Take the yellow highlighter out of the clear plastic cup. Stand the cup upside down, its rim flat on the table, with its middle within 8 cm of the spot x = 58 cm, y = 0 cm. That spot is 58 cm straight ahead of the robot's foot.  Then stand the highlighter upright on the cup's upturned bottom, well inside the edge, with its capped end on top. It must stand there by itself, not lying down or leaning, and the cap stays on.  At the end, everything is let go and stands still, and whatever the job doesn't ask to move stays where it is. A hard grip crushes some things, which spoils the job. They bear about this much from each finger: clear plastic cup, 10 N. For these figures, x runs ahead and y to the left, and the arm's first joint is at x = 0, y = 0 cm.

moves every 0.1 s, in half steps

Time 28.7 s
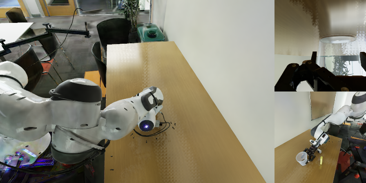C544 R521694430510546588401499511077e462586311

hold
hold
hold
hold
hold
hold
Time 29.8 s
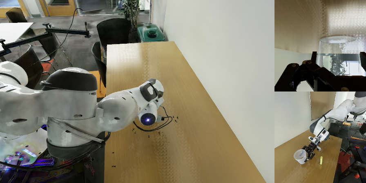C544 R521684430509548587400502508077e461577311

R496482492502506507500
R498490493504506508500
R501492496505506506500
R502492497506506505500
R504490501505504504500
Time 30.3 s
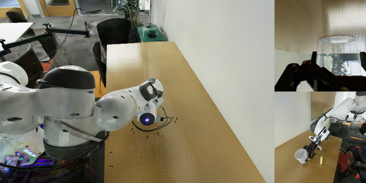C544 R521683429509548587401500510077e461575310

R504492505
R502494507
R502498507
R501500506
R500502503
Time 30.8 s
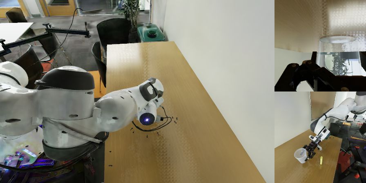C544 R521682429509547588401499511077e460575309

R500504503
R500504503
R503502502
R504502501
R504500501
R504500501
R504500501
hold
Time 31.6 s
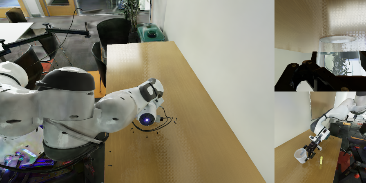C544 R521682429509547588401499511077e460575309

hold
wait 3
R499500474484502501500
R499500447469506505500
R498500422454510508500
R494498404442510511500
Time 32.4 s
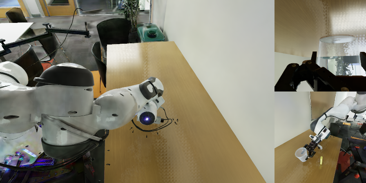C544 R522683425511554584401498515077e460571312

R489492394433510513500
R488486389430510513500
R490480386429512512500
R491476384430514510500
R491474384433514510500
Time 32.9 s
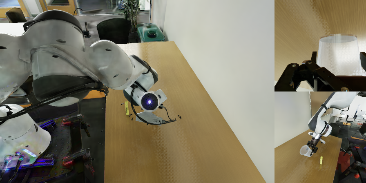C544 R523685409509581558402496521077e456548331

R489472384434514511500
R486472388439514512500
R484474391440516513500
R484476404442516511500
R483482415443514513500
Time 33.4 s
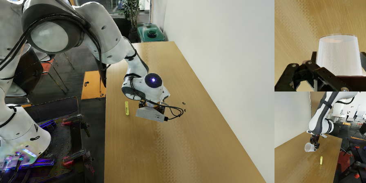C544 R523684392506597524404499527077e446536355

R484486434445512514500
R487492448445512514500
R493496462445510514500
R501502471445508514500
R508512479445508514500
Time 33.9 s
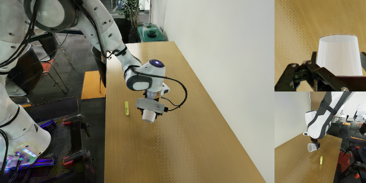C544 R518683385495599491405498531077e438537372

R514520481445506514500
R519536482456506509500
R522544484469504505500
R520548483479504502500
R519542482486504499500
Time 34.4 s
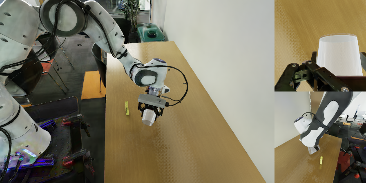C544 R518689385488595471405498532077e439547382

R518532483490504497500
R514522488492504497500
R513518490494504498500
R512510491494504498500
R510512490495504496500
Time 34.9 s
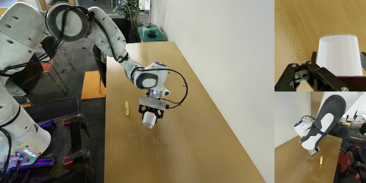C544 R519693384488594468405499532077e440551384

R509514492497504498500
R507512490
R509510492
R510506493
R509504494
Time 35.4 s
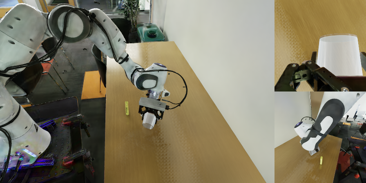C544 R519695384488594468405499532077e441553384

R509504494
R508504493
R508504493
R508502493
R505502496
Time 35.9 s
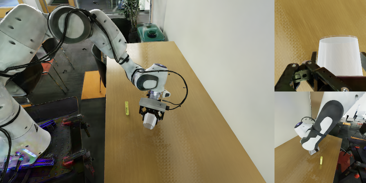C544 R520695383488594467406500534077e441553384

hold
hold
hold
hold
hold
hold
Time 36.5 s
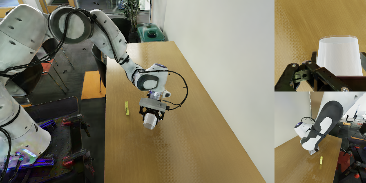C544 R520695383488594467406500534077e441553384

hold
hold
hold
R500498500500500500511
R500498500500500500511
R500498500500500500509
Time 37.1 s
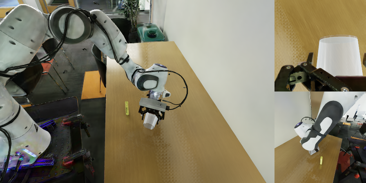C544 R520695383488594467406500534088e441553384

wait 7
R500484500
R500468500503500500500
R499436502514500495500
R497408500526500492500
R490412500538500489500
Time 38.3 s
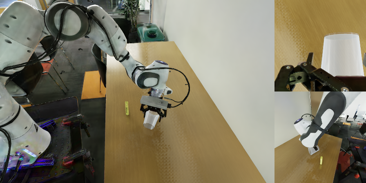C544 R524689384492596472406503534088e441549381

R480428500547498487500
R473456503551498488500
R470478503551498488500
R472490504550496487500
R475494504551496485500
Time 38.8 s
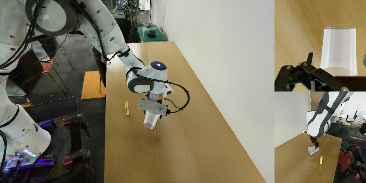C544 R524683386502600503406501535088e441536366

R479494502549496484500
R481492498548496483500
R482492497548496483500
R482494497545496483500
R484498495545496483500
